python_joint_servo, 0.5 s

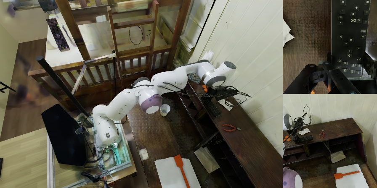R joints 5 41 -12 -59 1 100 -93, 744 -55 294, -3 -11 -99, -100 0 3, 55. Camera 116 -336 1182, 18 49 -85, 94 -35 0
arm.servo_j([0.087, 0.716, -0.208, -1.031, 0.024, 1.738, -1.630])
arm.gripper.move(0.055)

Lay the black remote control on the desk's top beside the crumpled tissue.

arm.servo_j([0.052, 0.776, -0.179, -0.986, 0.069, 1.771, -1.673])
arm.gripper.move(0.015)
